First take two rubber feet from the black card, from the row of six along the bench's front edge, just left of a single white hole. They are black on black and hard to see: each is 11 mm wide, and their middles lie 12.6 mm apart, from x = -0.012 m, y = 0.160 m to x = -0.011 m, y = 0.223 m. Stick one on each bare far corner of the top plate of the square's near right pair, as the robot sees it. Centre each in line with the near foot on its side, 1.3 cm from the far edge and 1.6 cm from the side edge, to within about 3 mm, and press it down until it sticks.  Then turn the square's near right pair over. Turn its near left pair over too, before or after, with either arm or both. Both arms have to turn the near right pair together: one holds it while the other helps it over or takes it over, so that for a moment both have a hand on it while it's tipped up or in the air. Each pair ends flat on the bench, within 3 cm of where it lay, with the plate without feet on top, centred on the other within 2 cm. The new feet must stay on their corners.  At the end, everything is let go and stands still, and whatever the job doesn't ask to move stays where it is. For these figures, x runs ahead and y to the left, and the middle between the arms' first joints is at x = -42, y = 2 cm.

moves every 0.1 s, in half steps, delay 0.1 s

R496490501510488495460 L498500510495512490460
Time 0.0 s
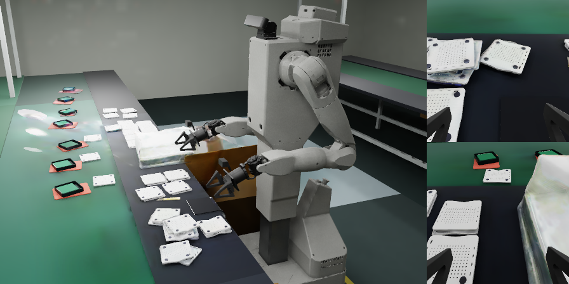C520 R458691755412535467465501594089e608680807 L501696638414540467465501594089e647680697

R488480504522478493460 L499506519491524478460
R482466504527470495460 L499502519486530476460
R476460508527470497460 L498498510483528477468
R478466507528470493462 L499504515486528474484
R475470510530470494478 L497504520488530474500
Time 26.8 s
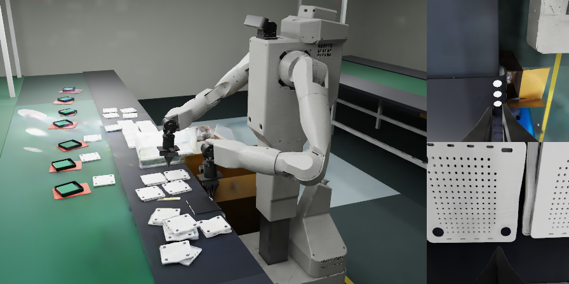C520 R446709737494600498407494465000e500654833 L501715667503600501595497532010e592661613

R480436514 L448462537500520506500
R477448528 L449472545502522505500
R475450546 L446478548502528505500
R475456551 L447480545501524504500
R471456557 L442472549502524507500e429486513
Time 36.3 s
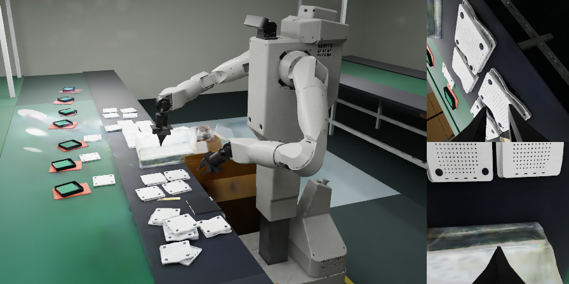C520 R439688745492600497406491466000e491633843 L489705703433566533555575464021e590647600

R516510444 L535498487510496519500
R516512432 L542498485511496521500
R526524422 L550518480511494517500
R528532429 L546524485511494517500
R524536441 L536522488511494517500
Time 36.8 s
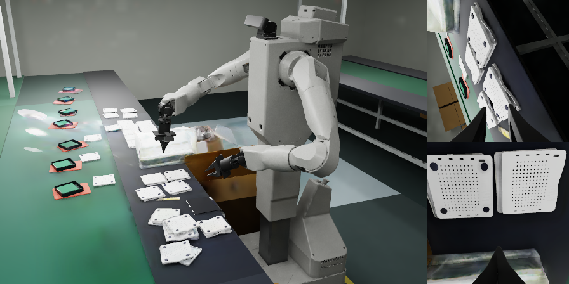C520 R444692729492600497406491466000e488639832 L498704701420547537540588475021e604646599

R523546449 L526528493510494519500
R523552453 L521534495512494519500
R526556463501502498500 L518536498511496517500
R527552474 L518538504511496517500
R520542482 L511530506513496517500
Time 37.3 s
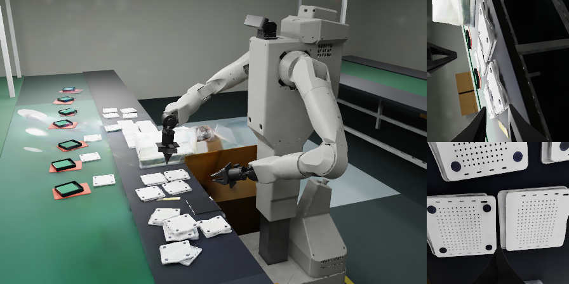C520 R448702719492600497406491467000e488646824 L502710699412529537525596485021e612649601

R513534488 L511530506510496514500
R509528493 L511524506507498509500e517524523
R508524496e518524492 L507520505507498509500e515524523
R508520496e520526492 L507516505507498511500
R516524497 L509522505505498508500
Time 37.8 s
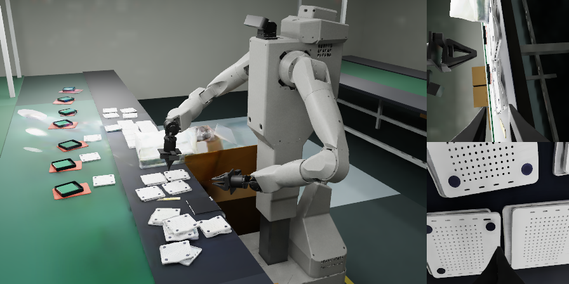C520 R450708717490599497406490468000e491651821 L503714699407513536511599494021e615655607

R513524498 L509520505506498507500
R507518498 L506518507505498508500
R504518499 L505516504507498509500
R505512498e517520495 L503512503505498504500
R505508498e515518495 L503508503
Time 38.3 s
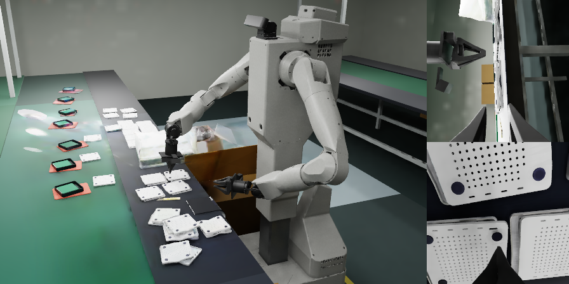C520 R451712718491600497406491467000e493654820 L505718700406504535504600499021e616659610

R510508497
R509508499
hold
hold
hold
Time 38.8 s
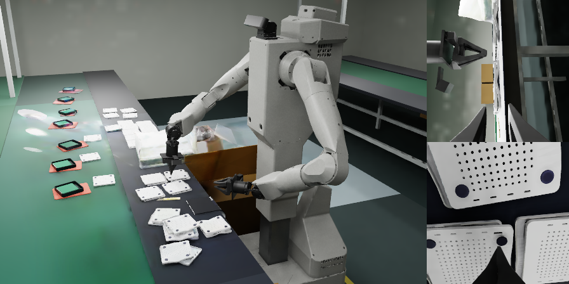C520 R453713717492600497406492467000e495656820 L505718701406504535504600499021e617659611

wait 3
R500508500 L500500500500500500524
R500514500 L498500499500500500524
R500516500 L500500500500500500513
R503512499
R504512499e520522492
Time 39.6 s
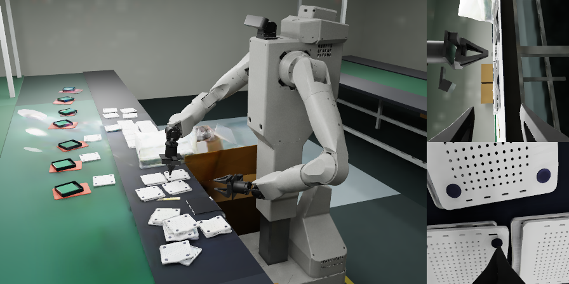C520 R451715717491600497406491467000e496657819 L505718701406505535505600499044e617659611

R503514499e522524491
R511520498
R513520498
R506512500
R502504501
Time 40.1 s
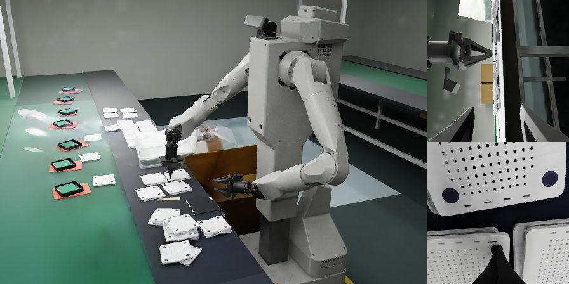C520 R451717717491600497406491467000e498660818 L505718701406505535505600499044e617659611

R502504501
R502504501
R502504501
R502504501
R502504501
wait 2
R500496500
R496490499
R492480497
R491470495
R488460481499498502500e489496483
R484452469e484496473
R485464441497492503500
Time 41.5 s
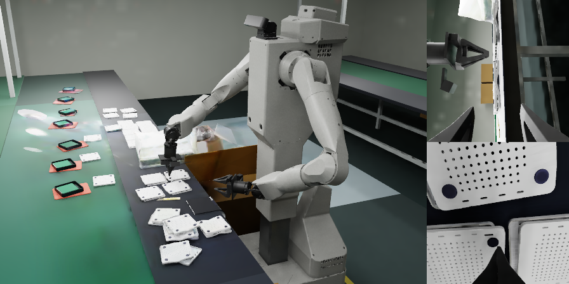C520 R450714716492600498406492467000e497659816 L505718701406505535505600499044e617659611

R481474425497488503500
R481484425497490503500
R483484424496490505500
R484484428498490506500
R484484434499492504500
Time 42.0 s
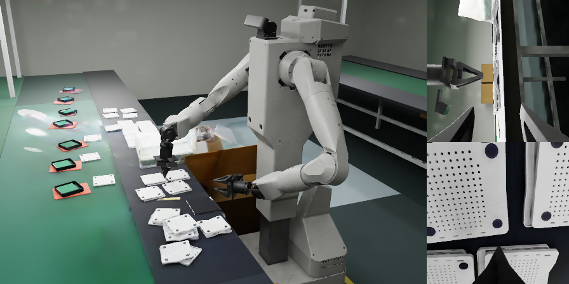C520 R446710700490599495409489459000e493659803 L505718701406505535505600499044e617659611

R488484451497494503500
R492494463
R496504471499496502500
R496508475
R501500481
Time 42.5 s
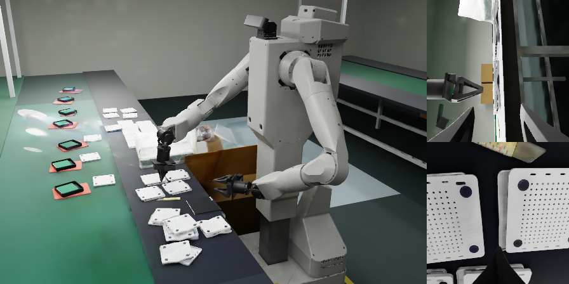C520 R444711690488599494411487456000e491659794 L505718701406505535505600499044e617659611

R504500489
R503504497
R504508499e514514497
R506510500e516514497
R514514497
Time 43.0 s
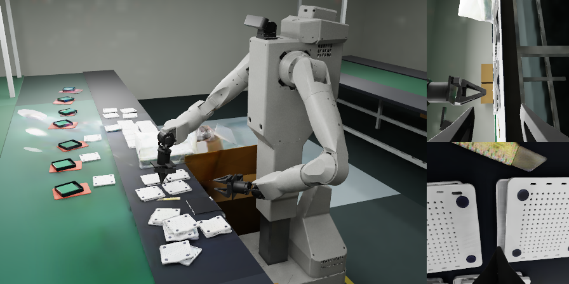C520 R445713688487599494412486455000e493661792 L505718701406505535505600499044e617659611

R510510497
R503502497
R501496498
R501494498
R499494497
R498496499
R499494497
R499494497
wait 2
R503510499
R503520499
R503526497
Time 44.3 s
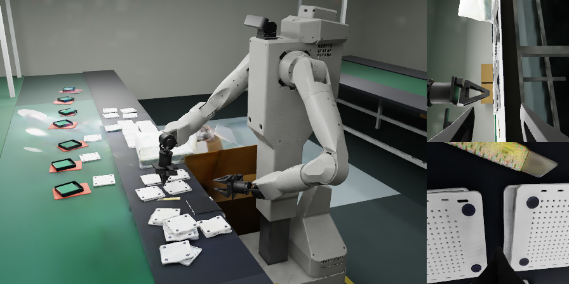C520 R446715688488599493412486455000e495663791 L505718701406505535505600499044e617659611

R507532498
R508526501
R508520501
R506512500e518516496
R508506503e520516499
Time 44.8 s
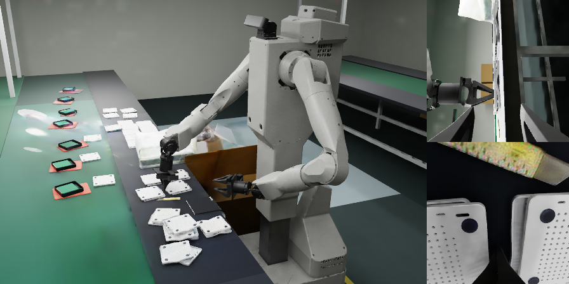C520 R447721688487599494412486455000e497665791 L505718701406505535505600499044e617659611

R518506504
R515504505
R514502507
R511504510
R510504512
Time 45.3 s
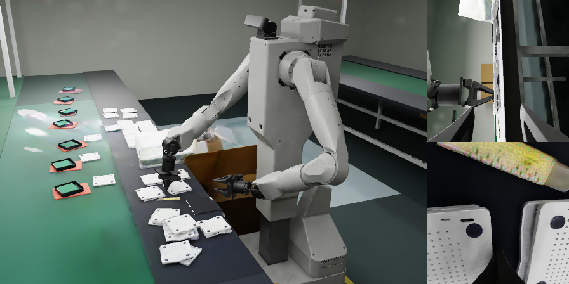C520 R450721688487599493412486455000e500667791 L505718701406505535505600499044e617659611

R507506509
R506506507e510508502
R504506506e511508500
R508508503
R504502499
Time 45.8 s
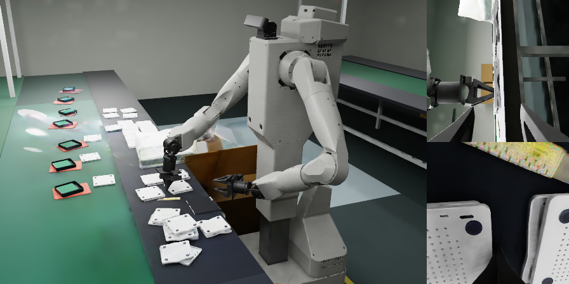C520 R450721689487599493412485455000e501668792 L505718701406505535505600499044e617659611

hold
R504502501
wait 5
R509502505
R516500508
R523502513
R520502516
R519502518
R519502518e519512518
